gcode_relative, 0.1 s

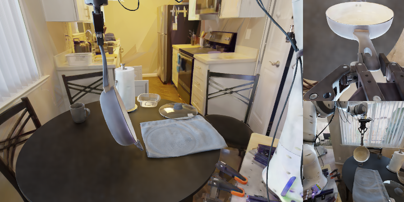R 643 132 516, 1 2 -100, -75 66 0, 29. Camera 109 572 568, 54 -75 -39, -82 -58 -2

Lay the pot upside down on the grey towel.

G91 G1 X6.9 Y-10.7 Z-0.7 A0.6 B-0.7 C-0.4 S0.1
